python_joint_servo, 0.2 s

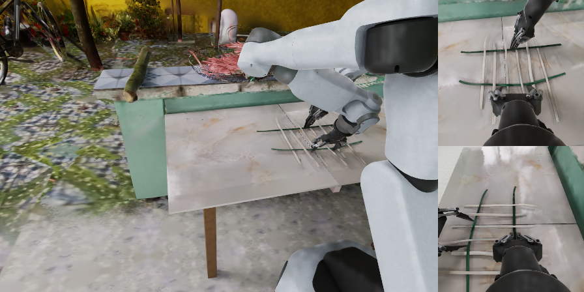R joints 18 64 -85 75 51 -24 -36, 496 -4 16, 2 42 -91, 100 -5 0, 9. L joints -8 -68 91 -114 -123 -18 -73, 330 10 8, 42 -5 -91, -12 -99 0, 89. Camera -363 597 655, 77 -18 -61, -23 -97 0
right.servo_j([0.306, 1.114, -1.481, 1.317, 0.895, -0.425, -0.620])
right.gripper.move(0.009)
left.servo_j([-0.144, -1.184, 1.595, -1.991, -2.148, -0.314, -1.268])
left.gripper.move(0.089)

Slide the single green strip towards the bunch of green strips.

right.servo_j([0.303, 1.112, -1.480, 1.327, 0.896, -0.431, -0.609])
right.gripper.move(0.022)
left.gripper.move(0.090)
